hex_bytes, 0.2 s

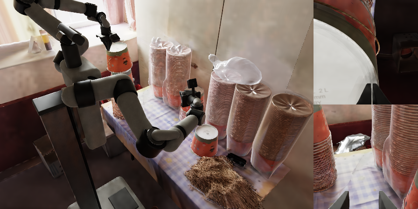R 135 610 932, -37 14 92, 93 1 37, 24. L -290 476 1200, -2 100 1, -73 -1 -68, 1. Camera 991, 0 59 80, 100 0 0

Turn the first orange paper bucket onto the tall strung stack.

7F580D7FC7EF7CB7FBBB37BF8127FD8147C37FBFFF
